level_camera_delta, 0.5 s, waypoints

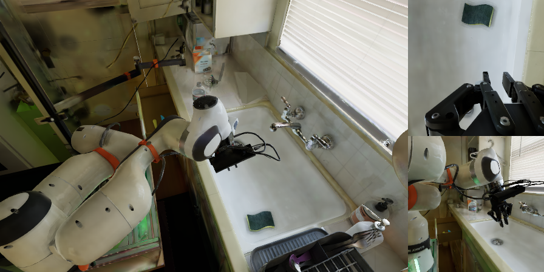R 106 686 469, 31 95 4, -91 31 -28, 23. Camera 1008, 0 74 67, 100 0 0

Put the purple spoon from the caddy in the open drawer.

R547424288480509473501
